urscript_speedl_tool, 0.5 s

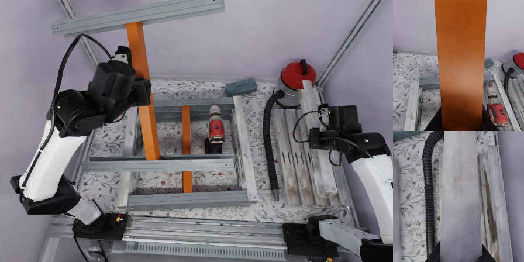R 409 706 369, 9 84 53, 100 -7 -7, 34. L -156 496 428, 22 53 82, 97 -24 -11, 31. Camera 955, -1 87 49, 100 1 0

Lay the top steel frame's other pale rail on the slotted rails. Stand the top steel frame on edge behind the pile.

speedl(in_tool([-0.005, 0.099, 0.020, -0.02, 0.01, 0.00]), a=5) # right
rq_move(231) # right
speedl(in_tool([0.126, -0.036, 0.017, 0.05, 0.52, 0.01]), a=5) # left
rq_move(228) # left
